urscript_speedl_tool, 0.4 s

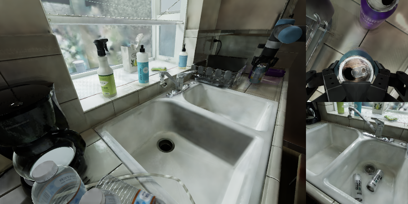R 763 261 875, 2 99 14, 97 2 -25, 63. Camera 370, 0 51 86, 100 1 0

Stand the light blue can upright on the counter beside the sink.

speedl(in_tool([-0.002, 0.000, 0.005, 0.02, 0.00, 0.00]), a=5)
rq_move(0)
